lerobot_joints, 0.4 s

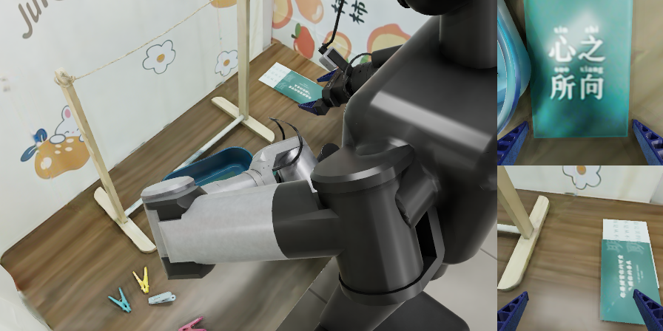R joints 24 -13 7 -134 -12 48 -93, 338 -223 106, 79 11 -60, 15 -99 2, 103. L joints -59 40 -95 -124 29 73 19, 200 52 15, 20 -17 -97, -65 -76 0, 103. Camera -40 459 929, 36 -41 -84, -76 -65 0
{"right_j1.pos": 24.2, "right_j2.pos": -12.9, "right_j3.pos": 7.1, "right_j4.pos": -134.0, "right_j5.pos": -11.7, "right_j6.pos": 48.2, "right_j7.pos": -93.2, "right_grip.pos": 100, "left_j1.pos": -58.9, "left_j2.pos": 39.6, "left_j3.pos": -95.3, "left_j4.pos": -123.5, "left_j5.pos": 29.1, "left_j6.pos": 72.6, "left_j7.pos": 19.3, "left_grip.pos": 99}

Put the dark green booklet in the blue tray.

{"right_j1.pos": 24.2, "right_j2.pos": -12.9, "right_j3.pos": 7.1, "right_j4.pos": -134.0, "right_j5.pos": -11.7, "right_j6.pos": 48.2, "right_j7.pos": -93.2, "right_grip.pos": 100, "left_j1.pos": -58.5, "left_j2.pos": 39.2, "left_j3.pos": -95.6, "left_j4.pos": -122.7, "left_j5.pos": 28.7, "left_j6.pos": 72.1, "left_j7.pos": 19.4, "left_grip.pos": 100}
